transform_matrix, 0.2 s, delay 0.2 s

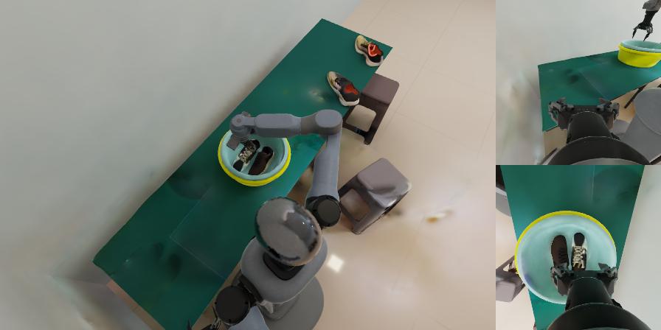R 526 -324 191, 17 -21 -96, 97 22 12, 98. L 92 334 124, 78 -21 -59, -27 -96 -1, 103. Camera -35 185 1388, 34 -33 -88, -69 -72 0
right matrix: -0.184 0.969 0.167 0.526 0.954 0.217 -0.205 -0.324 -0.235 0.121 -0.964 0.191; gripper: 0.098
left matrix: 0.570 -0.270 0.776 0.092 -0.164 -0.963 -0.214 0.334 0.805 -0.006 -0.593 0.124; gripper: 0.103

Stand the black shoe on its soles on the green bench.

right matrix: -0.136 0.978 0.155 0.531 0.962 0.168 -0.214 -0.332 -0.236 0.120 -0.964 0.116; gripper: 0.097
left matrix: 0.570 -0.269 0.776 0.091 -0.164 -0.963 -0.214 0.334 0.805 -0.006 -0.593 0.124
